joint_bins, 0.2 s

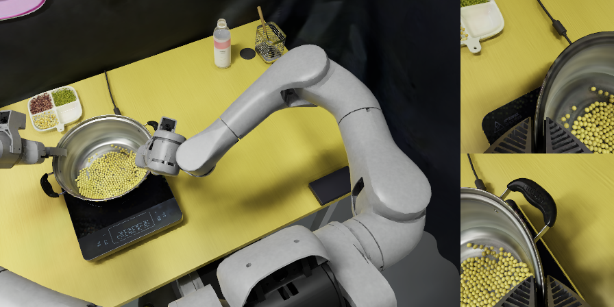R joints 22 -19 -115 -118 160 55 -63, 531 41 136, 52 4 -85, -50 -80 -34, 9. L joints -35 41 143 -58 -104 31 -39, 667 265 142, 30 -46 -84, -51 -82 26, 11. Camera -92 111 1128, 47 -24 -85, -45 -89 0

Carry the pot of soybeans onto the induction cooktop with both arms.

127 135 128 132 131 133 130 0 136 121 128 148 132 127 112 0
